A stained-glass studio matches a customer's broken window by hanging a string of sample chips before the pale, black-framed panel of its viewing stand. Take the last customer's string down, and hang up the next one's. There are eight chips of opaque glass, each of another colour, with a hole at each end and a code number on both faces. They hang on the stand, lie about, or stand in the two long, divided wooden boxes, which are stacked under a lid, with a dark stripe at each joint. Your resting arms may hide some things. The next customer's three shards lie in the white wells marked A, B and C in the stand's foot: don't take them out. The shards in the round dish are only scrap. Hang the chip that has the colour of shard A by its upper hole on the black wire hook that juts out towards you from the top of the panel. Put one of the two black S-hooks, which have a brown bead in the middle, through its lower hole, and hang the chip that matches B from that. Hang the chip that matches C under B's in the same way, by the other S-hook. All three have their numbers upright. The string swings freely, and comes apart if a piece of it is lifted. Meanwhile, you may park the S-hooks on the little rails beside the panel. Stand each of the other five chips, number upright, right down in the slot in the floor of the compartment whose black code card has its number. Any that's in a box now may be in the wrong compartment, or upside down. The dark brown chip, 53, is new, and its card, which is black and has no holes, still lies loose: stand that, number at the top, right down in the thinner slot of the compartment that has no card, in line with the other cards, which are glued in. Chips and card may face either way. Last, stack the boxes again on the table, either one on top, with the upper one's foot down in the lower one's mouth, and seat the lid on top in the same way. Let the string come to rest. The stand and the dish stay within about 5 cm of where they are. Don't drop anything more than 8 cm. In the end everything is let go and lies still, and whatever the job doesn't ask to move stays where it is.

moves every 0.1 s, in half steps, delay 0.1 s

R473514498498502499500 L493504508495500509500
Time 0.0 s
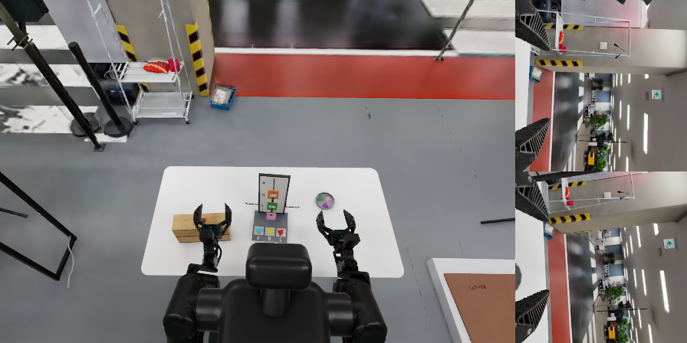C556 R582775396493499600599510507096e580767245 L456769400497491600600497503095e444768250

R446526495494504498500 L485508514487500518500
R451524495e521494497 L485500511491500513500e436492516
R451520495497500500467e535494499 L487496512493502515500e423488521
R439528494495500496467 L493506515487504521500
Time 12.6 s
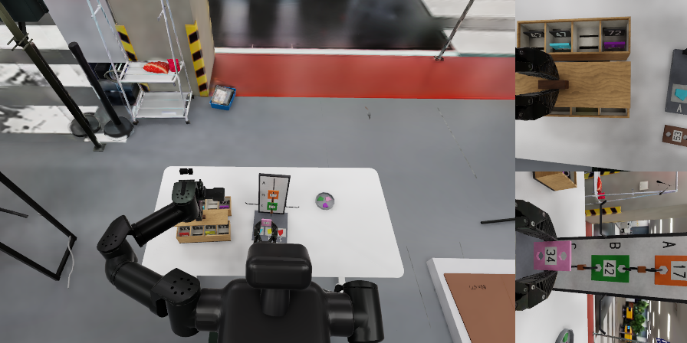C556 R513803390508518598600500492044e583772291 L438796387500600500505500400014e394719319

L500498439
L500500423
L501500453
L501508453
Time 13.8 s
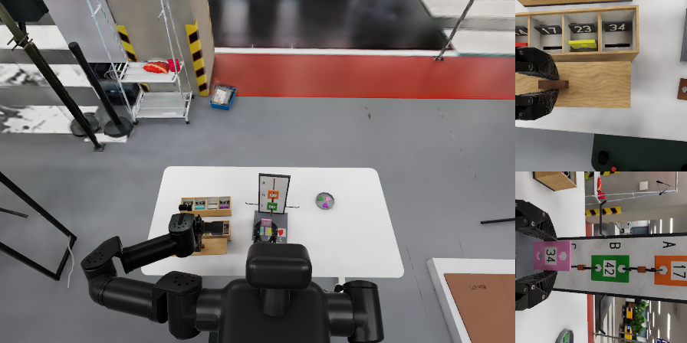C556 R513803390508517598600500492044e583772290 L438815359500600501504501400014e388721304

L500544484
L501536490
L501530493
L501526493
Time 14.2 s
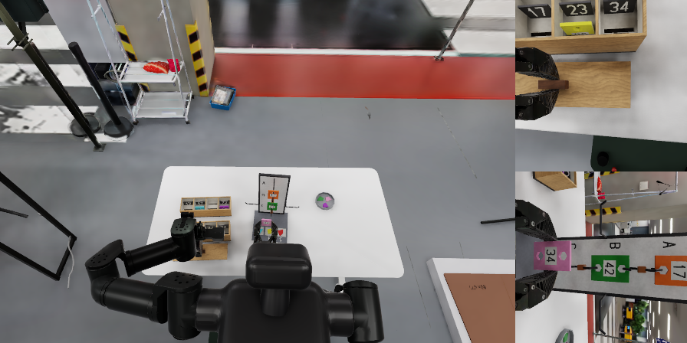C556 R513803390508517598600500492044e583772290 L438822358500600501504501400014e389724304

L502520494
L501518496
L501516498
L503516497
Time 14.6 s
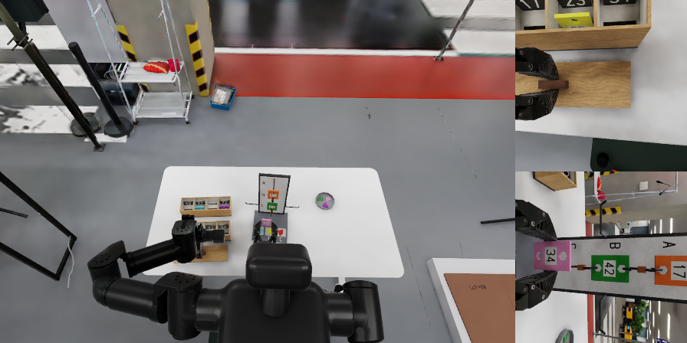C556 R513803390508517598600500492044e583772290 L438825357500600500504500400014e389725304

L503516497
L501512498
L501506498
hold
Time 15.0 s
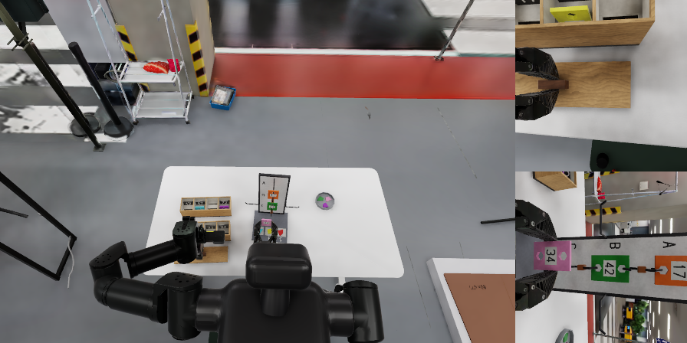C556 R513803390508517598600500492044e583772291 L438827357500600500504500400014e390726304

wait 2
R470490498500488500490 L501502498500500500517
R440482496500478500490 L501502498500500500517
R456484496502484501490 L501502498500500500515
R457484497502484501490 L500500500500500500507
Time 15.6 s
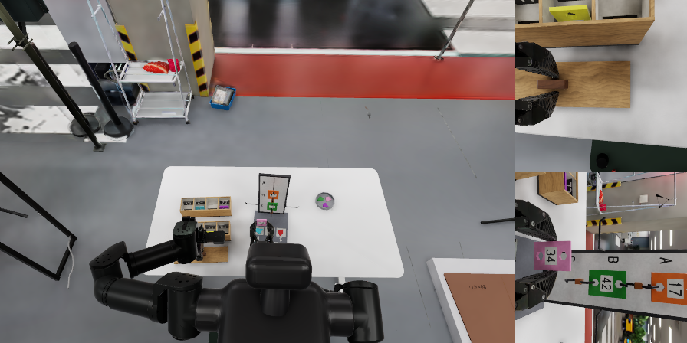C556 R504801389497518598600500503044e584771292 L438827357500600500504500400028e390726304

R440480496500478500490
R432474496500476500490
R432474496502474501490 L500480500
R427474495502474501490 L500458500
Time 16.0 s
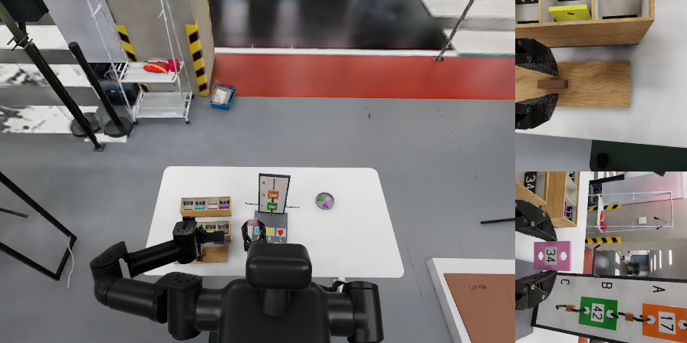C556 R491798388480518596598500520044e583771296 L438825356500600499504499400030e389725304

R432476496502476501490 L500448506
R432474496502476501490 L501438508
R432476496500474500490 L502428507
R454480497500484500490 L501446508
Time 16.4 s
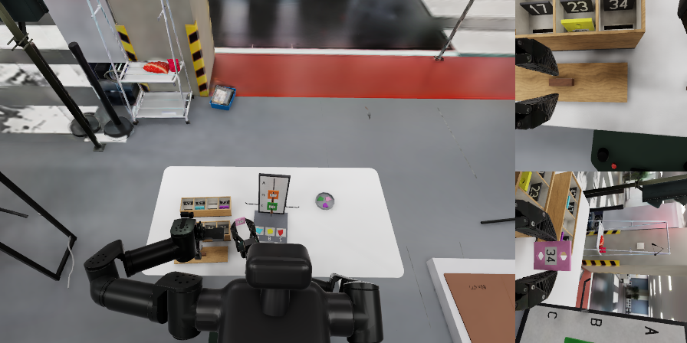C556 R478794387464518592593500536044e582770299 L438813357500600499504499400030e388721304

R483488501 L508448515503500500489
R496498499 L511442518500500500489
L517440526503500500491
L514450523
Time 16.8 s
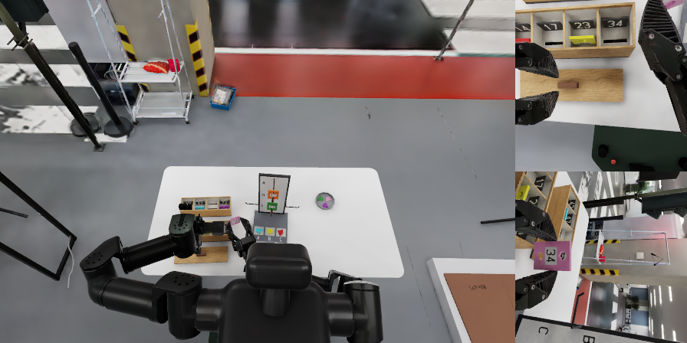C556 R476793387463518591593500537044e582769301 L440804359499600499505499400020e388719305

L514462517
L511470515
L511476512
L509480511
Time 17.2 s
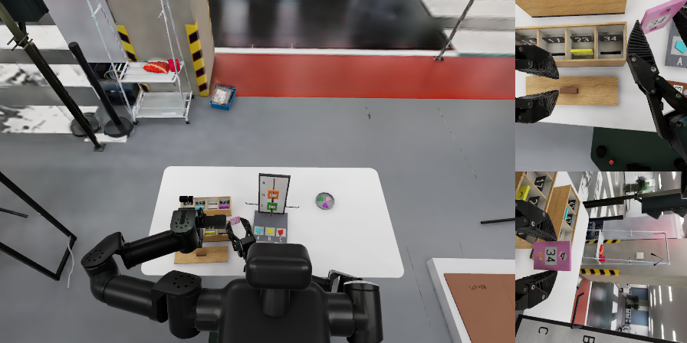C556 R476793387463517591593500537044e582769301 L442797362500600500505500400019e389719308

L508484507
Re505496510 L508486507
Re505494512 L508486507
L506486508
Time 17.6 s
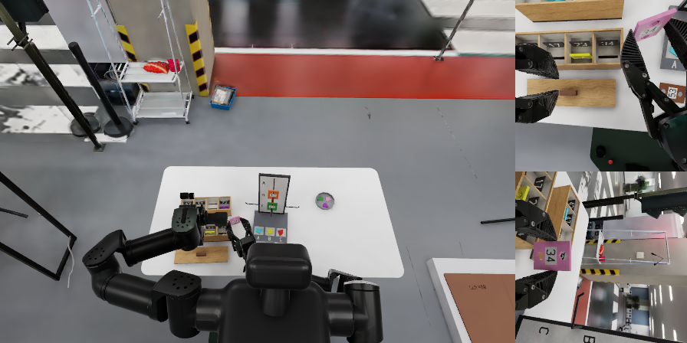C556 R476793387463517591593500537044e582769302 L443795363500600500505500400019e389719309

L503488505
L502494504
hold
hold
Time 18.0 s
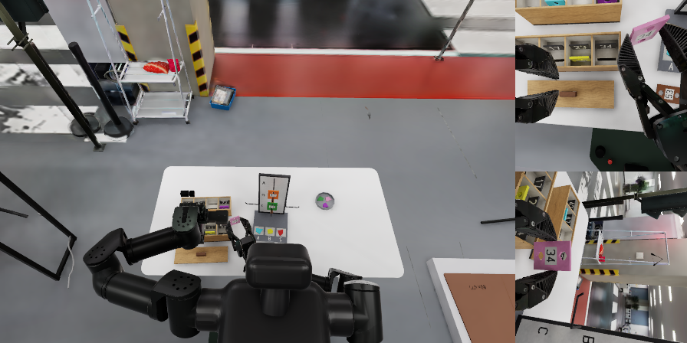C556 R476793387463517591593500537044e582769302 L444794363500600500505500400019e390716311

hold
Le498470509
Le496442517
L493492505e497428521
L495492506e500424521
L492496506e503420521
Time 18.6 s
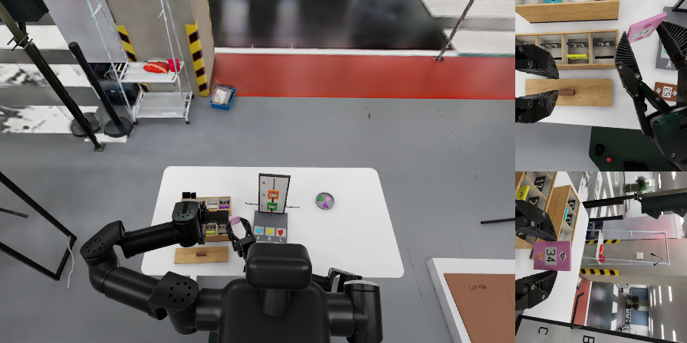C556 R476793387463517591593500537044e582769303 L445793363500600499504499400019e390708314

L490500505e507410522
L490502502e512398523
L491502498e519380527
L487500499502494501500e526364528
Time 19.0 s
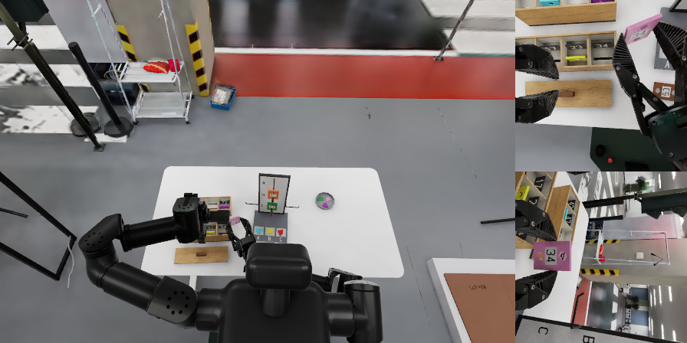C556 R476793387463517591593500537044e582769303 L446794364500600499502499400019e391702317

L483498498502492501500e533348529
L477496499503490503500e542334528
L470494501503488503500e551322526
L463490503505484504500e561310524
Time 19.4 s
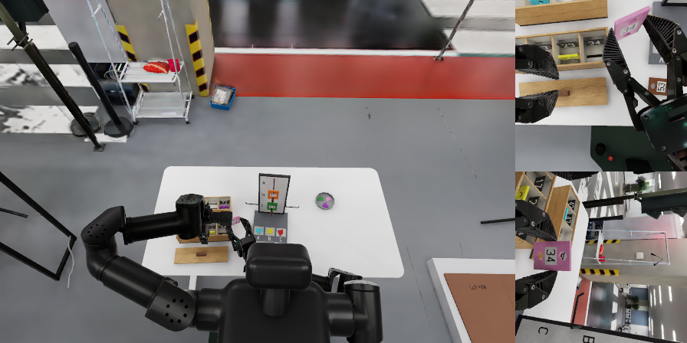C556 R476793387463517591593500537044e582769303 L449795363501600498497498400019e393695321

L456488504505480504500e562316517
L448484508507476504500e554334508
L440480511509474505500e544354498
L436478516509472505500e535376491
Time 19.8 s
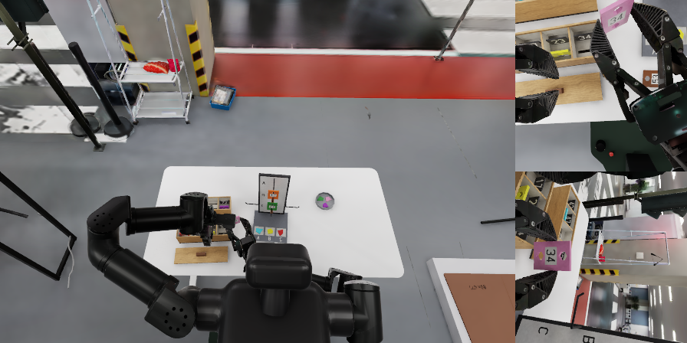C556 R476793387463517591593500537044e582769303 L451796361502600495493496400019e397685324

L436478519510472506500
L439478518510472506500
L458486509507478501500e517432486
L469492502504482501500e521436491
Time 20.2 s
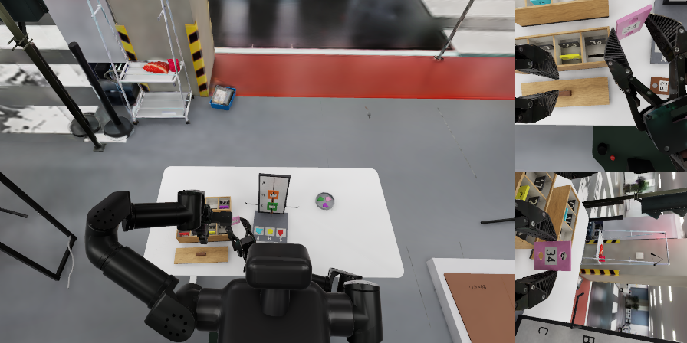C556 R476793387463517591593500537044e582769303 L449795363502600497497497400019e399679324

L458488509507480504500
L460486510509480502500
L465488507507480501500
L476488506504486501500
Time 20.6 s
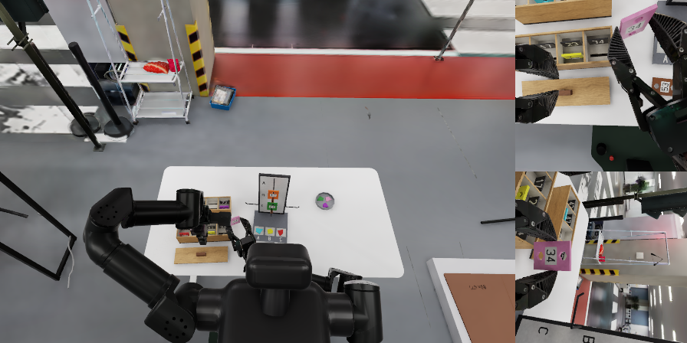C556 R476793387463517591593500537044e582769303 L446795363500600499501499400019e400675324

L483490504502490501500
L490494505503494500500
L496496502
hold
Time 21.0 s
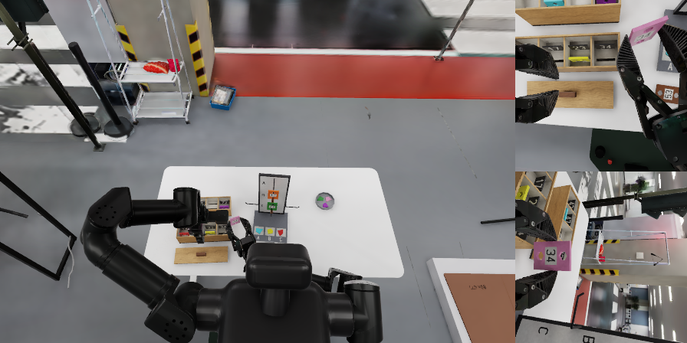C556 R476793387463517591593500537044e582769303 L444794364500600500505500400019e400673323

hold
hold
hold
L521490513500494500500
L541482526500488500500
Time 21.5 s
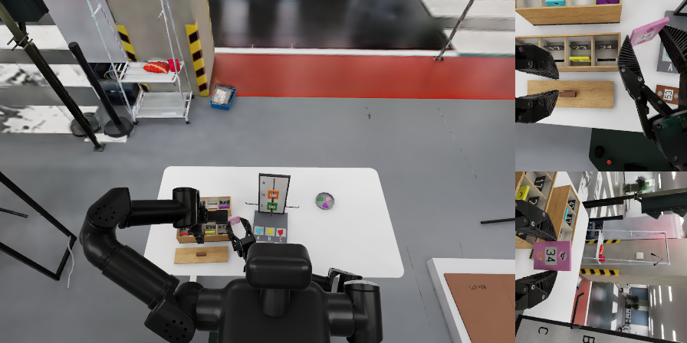C556 R476793387463517591593500537044e582769303 L445793363500600499508499400019e402672325

L557474541502488501500
L560472541502486501500
L552474538503488500500
L552476538501488498500
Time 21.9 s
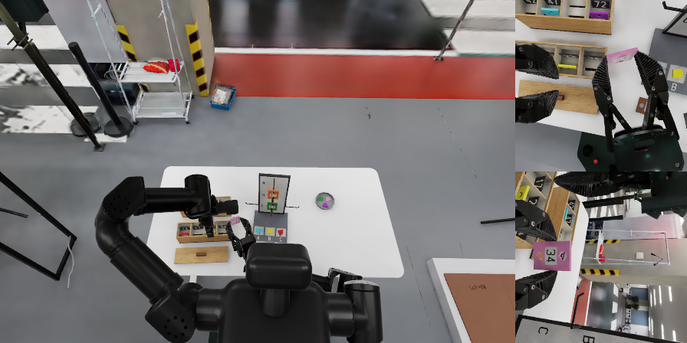C556 R476793387463517591593500537044e582769303 L457787371500600500519500402019e412670333

L556474536500486500500
L552476538502488501500
L549476535502488501500
L546478532500488500500
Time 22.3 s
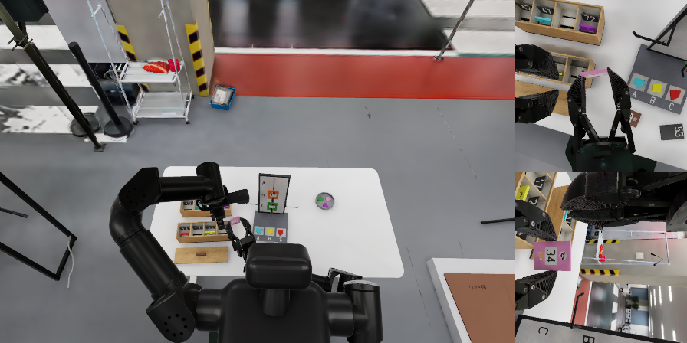C556 R476793387463517591593500537044e582769303 L466783376500600499527499404019e420668338

L543480530501490498500
L533486523503492500500
L518492513
L515492510500496500500
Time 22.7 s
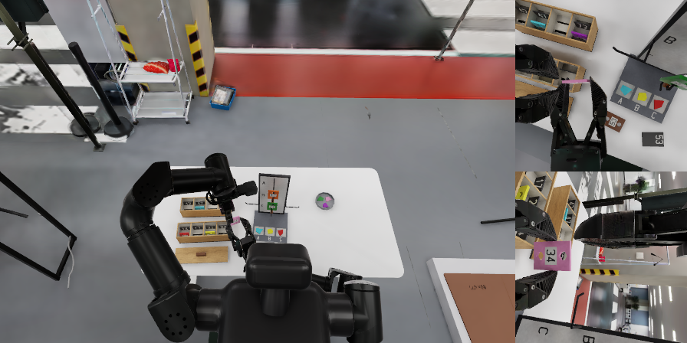C556 R476793387463517591593500537044e582769303 L472780381500600500533500406019e427667342

L516492512
L518492513500496500500
L515494507
L513494509500496500500
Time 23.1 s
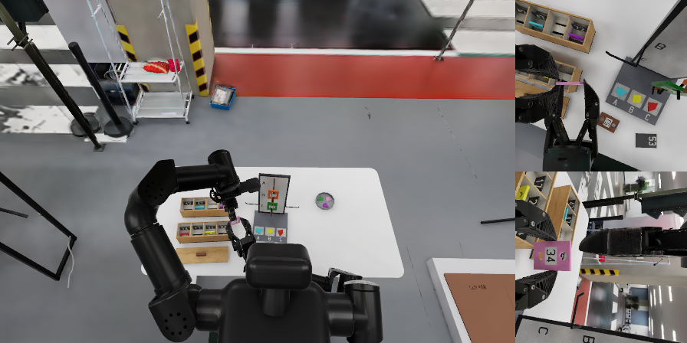C556 R476793387463517591593500537044e582769303 L475779382500600500535500406019e429667343

L513494509
L513494509500496500500
L512496505
L505498504
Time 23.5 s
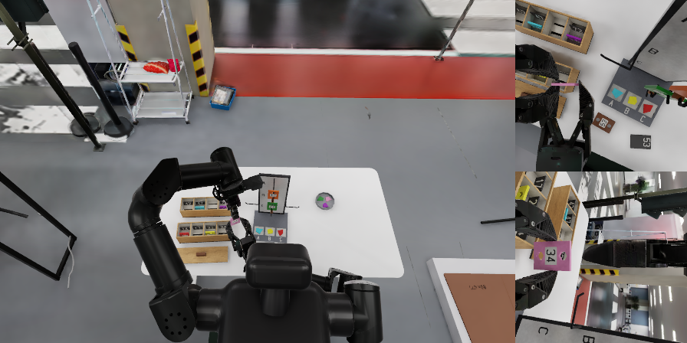C556 R476793387463517591593500537044e582769303 L477778384500600500538499407019e431667343

hold
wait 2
L500516500
L500532500
L497540497502500501500
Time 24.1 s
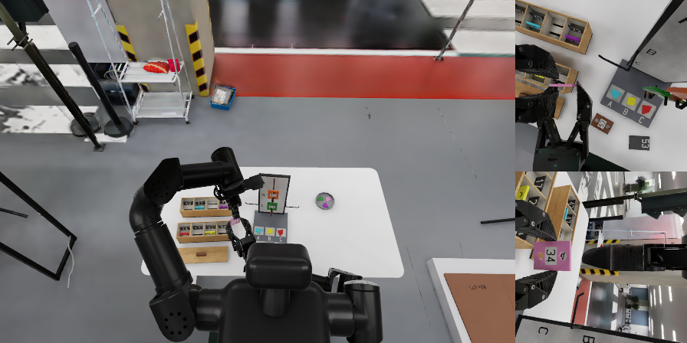C556 R476793387463517591593500537044e582769303 L478780384500600500538500407019e432668344

L497540497
L500526494499500502481
L500510494499500502481
L500502500500500500488
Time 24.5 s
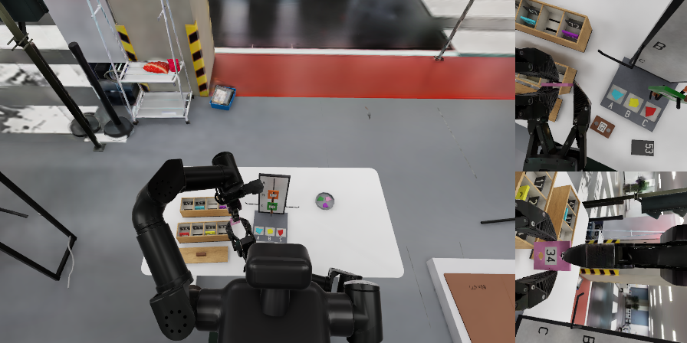C556 R476793387463517591593500537044e582769303 L477786384499600500538500407005e432671346

hold
hold
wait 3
R500498500500500500517
R500498500500500500517
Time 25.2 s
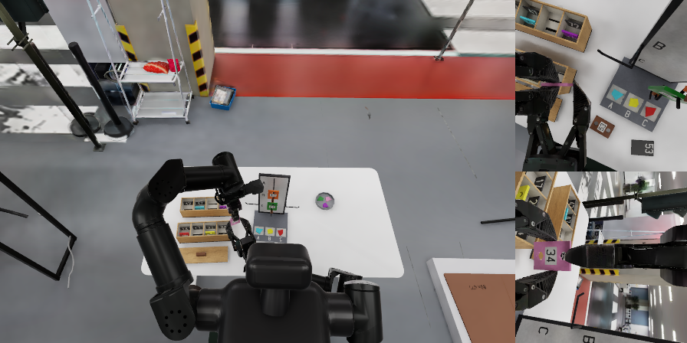C556 R476793387463517591593500537048e582769303 L477786384499600500538500407005e432671346

R500498500500500500516
R500502500500500500508
hold
hold
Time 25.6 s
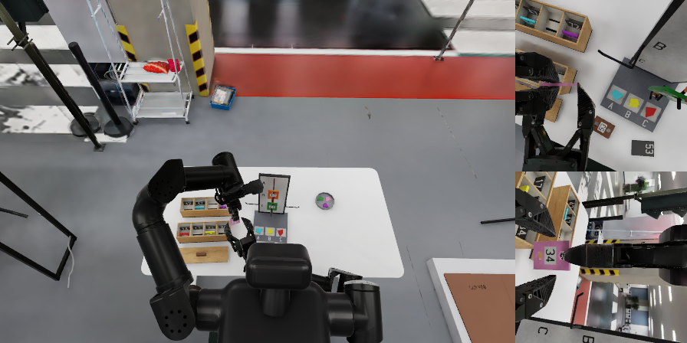C556 R476793387463517591593500537060e583769302 L477786384499600500538501407005e432671346

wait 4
R506496487
R510494474
R530496468500504500500 L496500510
R549498468500510500500 L492502522
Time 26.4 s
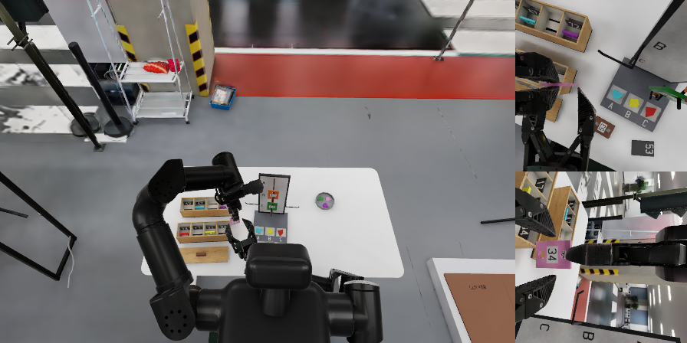C556 R481792383466517592594500535060e586769300 L477786385500600500538500407005e432671346

R564504487500518500466 L484506515501506498497
R568506504499522502466 L480508499501512498497
R570506514497524500473 L476506487500512497497
R572504515500526500489 L474504488500516494497
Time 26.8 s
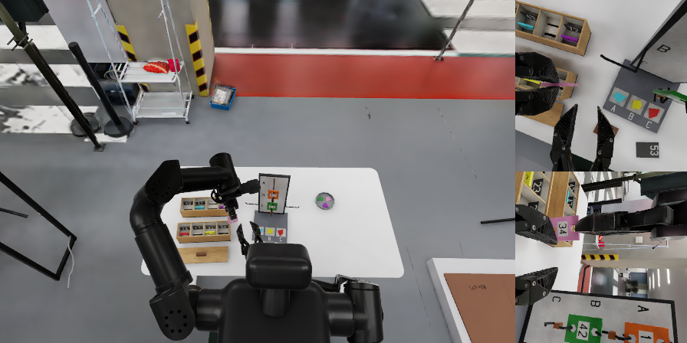C556 R495792384480517597598500520028e589769296 L473787385502600501530500405005e427671344

R572504515500526500500 L466506487501518493497
R572508515498524499500 L465508483501518493497
R572506518500524500500 L463508481501520493497
R569506515500524500500e501506472 L465508483501520493497
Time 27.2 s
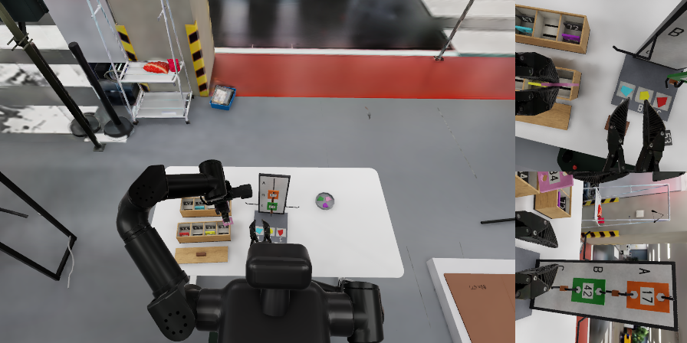C556 R509793387497517599600500503027e590770293 L466788383507600501516500401005e418672339

R562508514500522500500e498508469 L469508484500516494497
R540508506497514500500 L481504489500510497497
R525506517499508502500 L487512494501508498497
R519504524 L488520495501508498497
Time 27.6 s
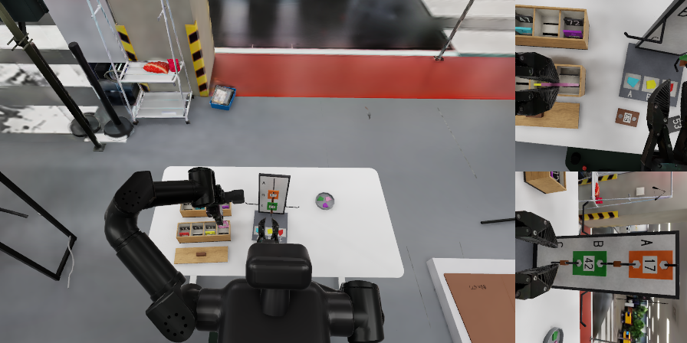C556 R516794390506517598600500494027e590770291 L463790381510600501508501400005e412673335

R518504529500506500500 L487524491
R510500519e490504494 L492516493498502499497
R504500517e490504494 L496506499
R504506514
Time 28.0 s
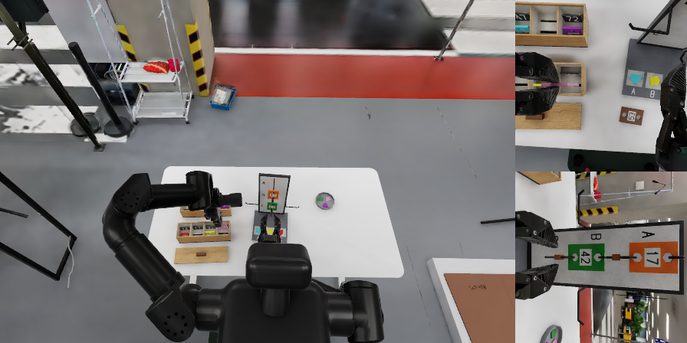C556 R518794393508517598600501492027e589770291 L461793380511599500506500400005e411674335

R505506515
R502502515
R501500517
R501500517
